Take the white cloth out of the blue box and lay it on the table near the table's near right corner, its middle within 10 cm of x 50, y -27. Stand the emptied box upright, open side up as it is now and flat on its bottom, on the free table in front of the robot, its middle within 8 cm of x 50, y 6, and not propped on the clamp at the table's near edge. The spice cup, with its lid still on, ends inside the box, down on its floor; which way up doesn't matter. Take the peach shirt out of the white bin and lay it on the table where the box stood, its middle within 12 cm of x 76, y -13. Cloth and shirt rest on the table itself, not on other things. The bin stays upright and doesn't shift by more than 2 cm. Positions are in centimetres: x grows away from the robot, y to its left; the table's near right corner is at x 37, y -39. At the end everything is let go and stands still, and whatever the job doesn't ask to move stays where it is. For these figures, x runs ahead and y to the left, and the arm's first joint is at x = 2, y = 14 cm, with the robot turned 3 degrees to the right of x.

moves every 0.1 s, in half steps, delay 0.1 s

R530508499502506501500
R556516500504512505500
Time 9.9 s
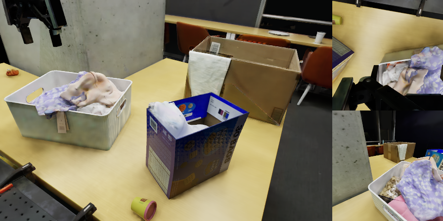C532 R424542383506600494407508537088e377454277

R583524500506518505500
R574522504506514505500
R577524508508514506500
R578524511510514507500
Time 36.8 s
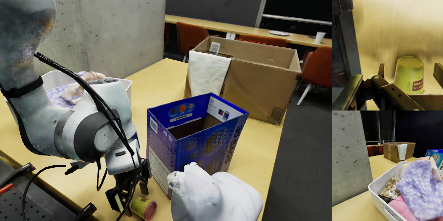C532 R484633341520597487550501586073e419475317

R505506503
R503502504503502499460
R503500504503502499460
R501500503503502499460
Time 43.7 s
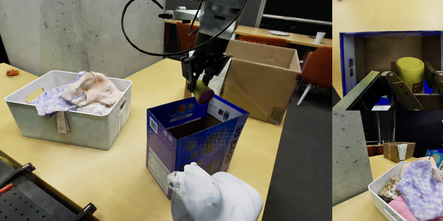C532 R521565386490598517586500550042e427479313

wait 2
R500528500
R497558501
R496580503500498500490
R498598504
R501604503
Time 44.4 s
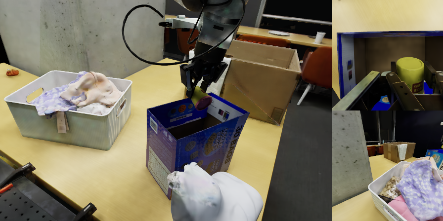C532 R520573386488598516586503551042e428481315

R502598501
R501596498
R501594498503500495490
R499588497503500495490
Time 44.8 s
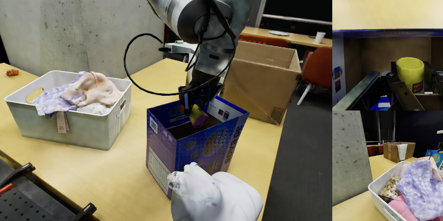C532 R520587387487598516586503551042e431485317

R499590497
R499592497
R501590498
R501586498
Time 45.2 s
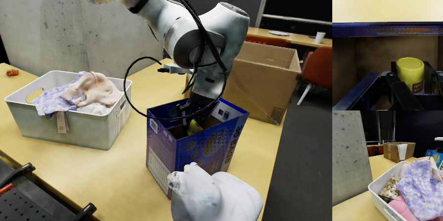C532 R520600387487598516586503552042e433490319

R501578498
R501568498
R501556498
R503540499
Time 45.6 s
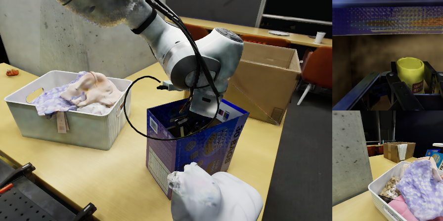C532 R520613386487598516586503551042e436495321

R503530499503500495490
R504524502503500495490
R504522502503500495490
R504522502
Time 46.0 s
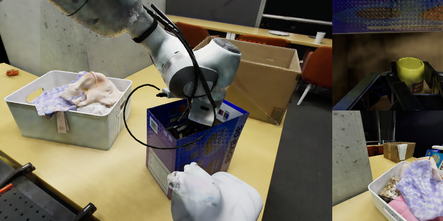C532 R520617386487598516586503551042e437497322

R504522502
R504522502
R504522500501500494490
R506516501501500494490
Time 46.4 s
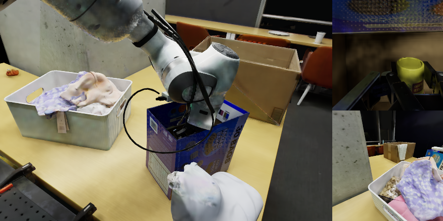C532 R520620386487598516586503551042e437499322

R505510503
R505504503
R505502503
R505500503
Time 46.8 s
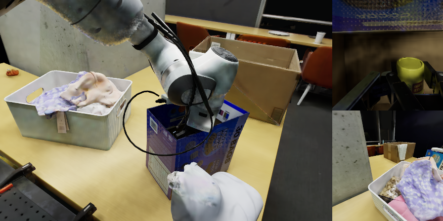C532 R520621386488598516586502551042e438499322

hold
hold
R496502498
R495502497
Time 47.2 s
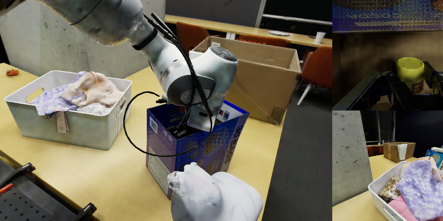C532 R521622387490598517586500551042e437499322

R495500497
R495500497
R495500497
R495500497
R495500497
R495500497
R495500497
R495500497
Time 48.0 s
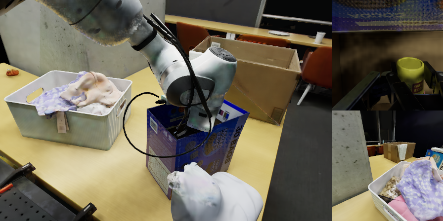C532 R521622387490598517586500551042e437499322

R496500498
hold
hold
hold
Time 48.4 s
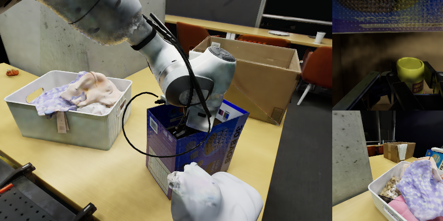C532 R520622386490598517586500552042e437499322

hold
R501500498500502500514
R501500498500502500513
R501500498500502500513
R501500498500502500507
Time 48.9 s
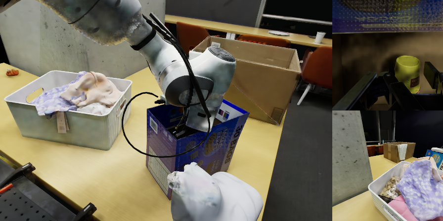C532 R520622386490598517586500551052e437499322

hold
hold
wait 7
R502452501
R502404501
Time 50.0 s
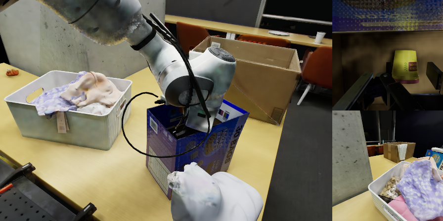C532 R520622386490598517586500551055e437498322

R499358502
R492328498
R488318494
R486322488495496504500
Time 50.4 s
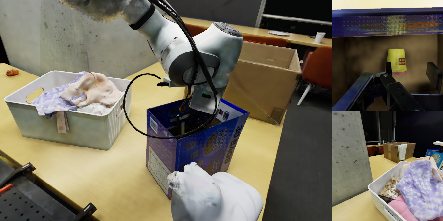C532 R522601388491598520587498550055e433490319

R484332487494496504506
R488338489492496503506
R492378494491480500500
R497414501489464495500
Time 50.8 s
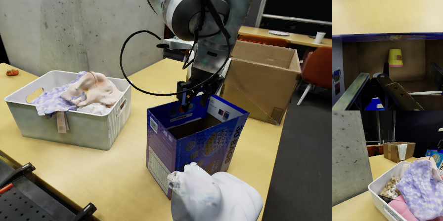C532 R520579388490597521586498550061e428482315

R501450503490452493500
R504472506490444493500
R505478507490440493500
R511480510491438491500
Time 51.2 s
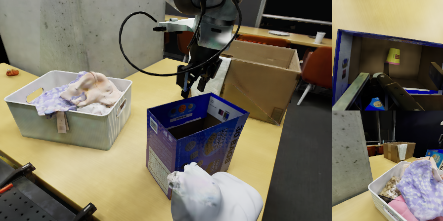C532 R518570389490598517575497566061e426479314

R514480512491436491494
R514484512491436491494
R516486513491436491494
R516486513493438492500
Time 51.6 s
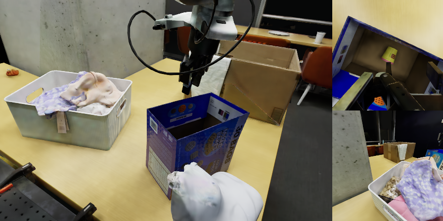C532 R517568391490599513553495585055e426480315

R517488511493438492500
R517488511493438492500
R520488510491438491500
R520488510491438491500
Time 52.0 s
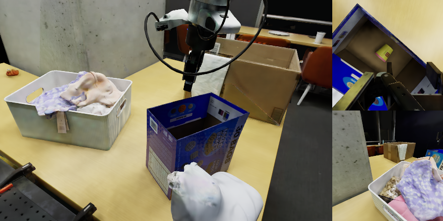C532 R516566394491599509524494597053e427482317

R520488510491438491500
R518488509491438491500
R518490509493438492494
R519490507493438492494
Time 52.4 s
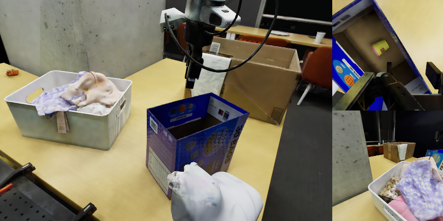C532 R516565396494600505495494600052e427483318

R519490507491438491494
R520490508492438489500
R520488510492440489500
R520488510492440489500
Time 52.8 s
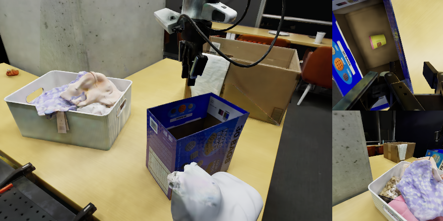C532 R515565398496600503467496594046e427483319

R523490507493456492500
R525492504495472493500
R528492498496484495500
R529494497496488495500
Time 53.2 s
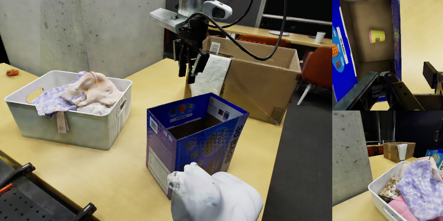C532 R515564400498600502453497588046e427484319

R529494497496490495500
R529494497496492495500
R523492498497494496500
R517488502
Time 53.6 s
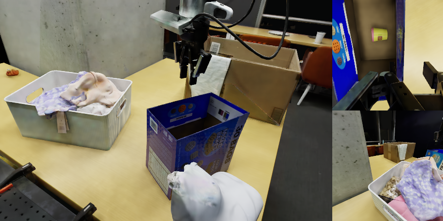C532 R516565399499600500450500586046e427484320

R513482502
R507482504
R503486504
R499494502
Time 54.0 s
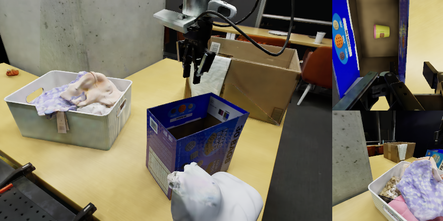C532 R518563399500600500449500586046e429486320

hold
R498504499
R498504499
hold
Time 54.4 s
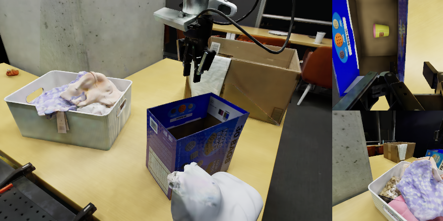C532 R518563399500600500449500586046e429486320

hold
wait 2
R494530499
R487558498500498500500
R484580501500496500500
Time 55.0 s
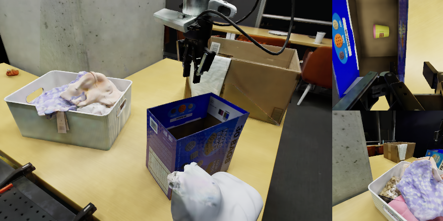C532 R518566399499600499449500586046e429486320

R487586503
R492578503
R496564500
R497550501
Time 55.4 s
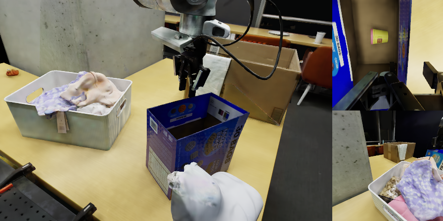C532 R516578399498600499448500585046e430488321

R499538502
R499526502
R499522502
R501520503
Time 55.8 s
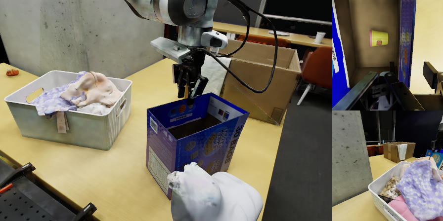C532 R516582399498600499448500585046e430489321

R501522503
R501524503
R501526503
R501520503
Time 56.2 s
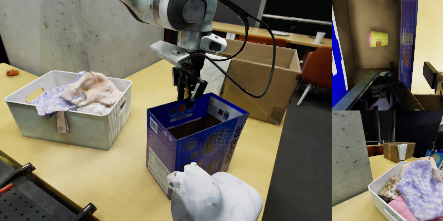C532 R516585399498600499447500585046e430489321

R501514503
R501508503
R501504503503498495460
R499502502502498496460
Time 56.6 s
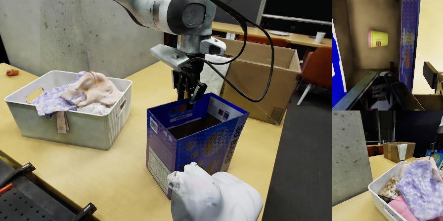C532 R516587399499600500447500585042e430489322

R498500499501498498460
R497496496501500498468
R498494495501500498478
R498492495498500499488
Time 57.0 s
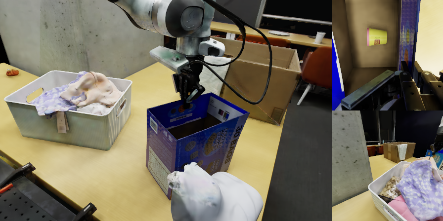C532 R516588400500600500447500585009e430489322

R498492495498500499495
R499492497498500499495
R499492497500500500495
R501494498
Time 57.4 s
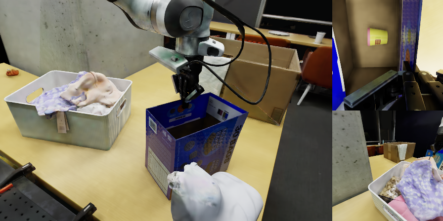C532 R515588399500600500446500584005e430489321

R501494498
hold
hold
hold
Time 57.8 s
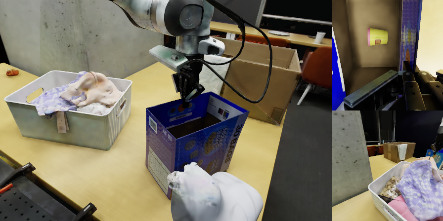C532 R516587399500600500447500585005e430488321

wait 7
R489470499
R479440496
R451438491499492502495
R423446483499484502495
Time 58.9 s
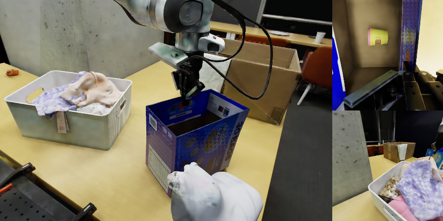C532 R515584399501600501446500584005e428486321

R414466479499482502495
R403484475499480502495
R399494473500480500495
R409498476501480498495
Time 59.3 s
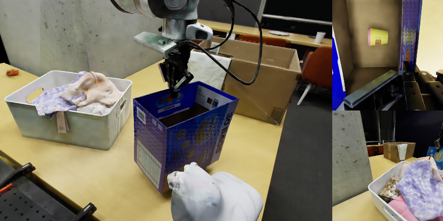C532 R504578397499600499439500579005e422478317

R407498475501480498495
R406496477502478496495
R413494478502480496495
R410492479503480495495
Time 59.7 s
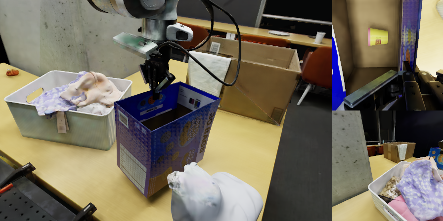C532 R490578394498600499431499573005e415471312

R410492479503478495495
R416492479503478495495
R413492480503478495495
R413490480503478495495
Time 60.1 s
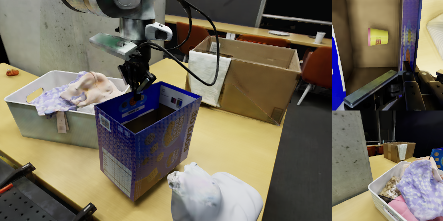C532 R477578391497600499424499565005e407465307

R419490483503480495495
R426500487503480495495
R436508490503482495495
R447514493505484496495
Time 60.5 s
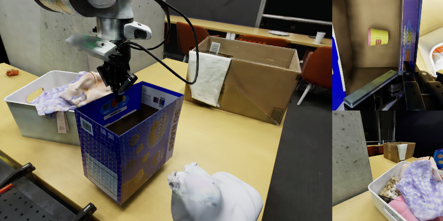C532 R464578388497600498418499558005e401461303

R461514498505486496495
R477516502505490496495
R487518507505494496495
R496516512505496496495
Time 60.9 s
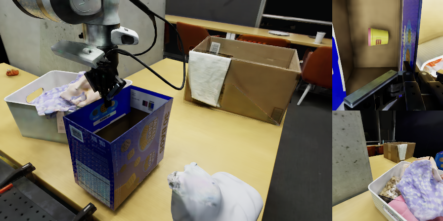C532 R457582386498600498415499553005e398459301

R500516513505498496495
R501514516505498496495
R503516517505498496495
R502518519505498496495
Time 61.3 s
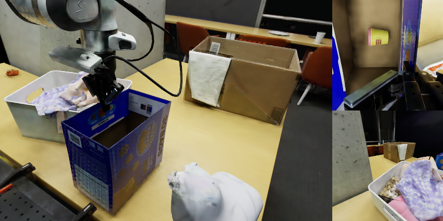C532 R456585385498600498415499552005e398459301

R503516520
R505510521
R506506523
R508504524
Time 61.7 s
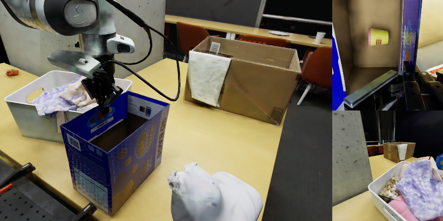C532 R455586384498600499415499552005e398459301

R508504524
R508504524
R508504520
R508504515
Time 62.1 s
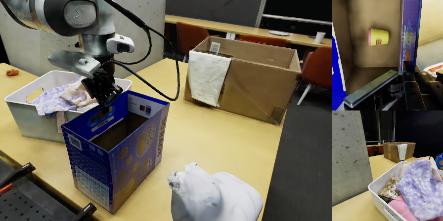C532 R455586386499600500414499552005e398459301

R509502509
R510498507
R507498504
R506498501
